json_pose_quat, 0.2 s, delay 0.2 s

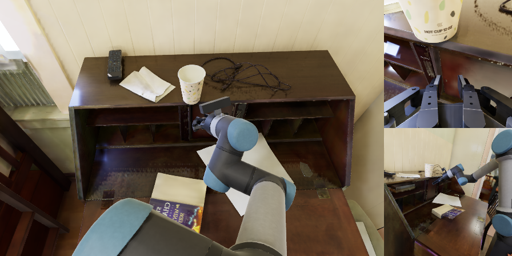R 694 -56 193, 71 29 -65, 38 -93 -1, 26. Camera 149 -4 877, 59 -1 -80, -2 -100 0
{"arm": {"position": [0.694, -0.056, 0.193], "rotation": [0.084, -0.890, -0.172, -0.413], "gripper": 0.026}}

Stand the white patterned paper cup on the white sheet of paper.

{"arm": {"position": [0.663, -0.019, 0.273], "rotation": [0.048, -0.869, -0.101, -0.483], "gripper": 0.061}}
